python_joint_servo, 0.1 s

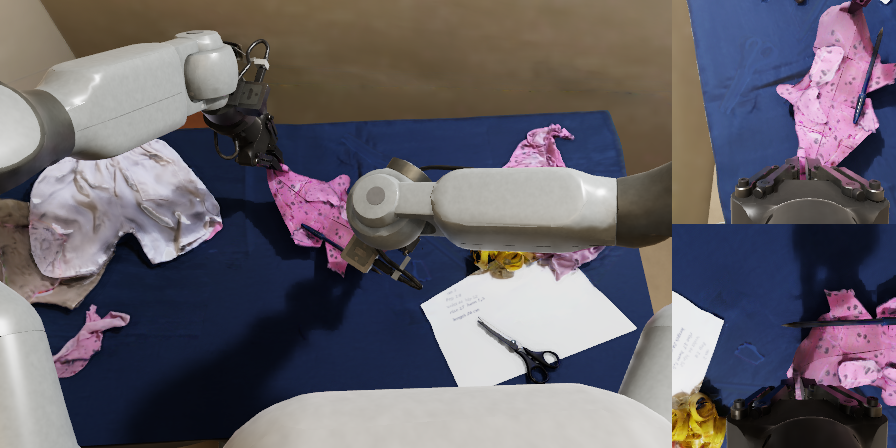R joints 22 54 -82 108 -18 -28 -73, 413 -112 87, 18 -14 -97, 60 80 0, 9. L joints 141 73 -68 -68 -56 3 45, 541 73 105, -6 -32 -95, -96 26 -3, 9. Camera 104 -4 1063, 33 -1 -95, -4 -100 0
right.servo_j([0.381, 0.948, -1.424, 1.893, -0.307, -0.496, -1.279])
right.gripper.move(0.009)
left.servo_j([2.458, 1.270, -1.189, -1.183, -0.983, 0.047, 0.789])
left.gripper.move(0.009)

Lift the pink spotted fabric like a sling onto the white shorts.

right.servo_j([0.380, 0.945, -1.418, 1.892, -0.302, -0.491, -1.275])
right.gripper.move(0.000)
left.servo_j([2.458, 1.270, -1.188, -1.182, -0.982, 0.047, 0.791])
left.gripper.move(0.000)
